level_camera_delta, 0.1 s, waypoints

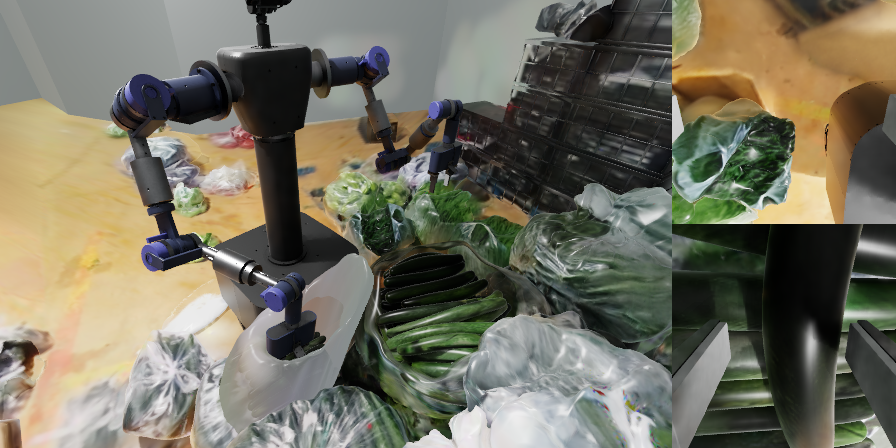R -141 925 580, -10 98 -16, -74 -18 -65, 52. L 421 623 1184, -1 100 -1, -77 -1 -64, 90. Camera 1411, 0 56 83, 100 0 0

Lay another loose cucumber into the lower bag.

R500500500502500501499 L499500500500500500500
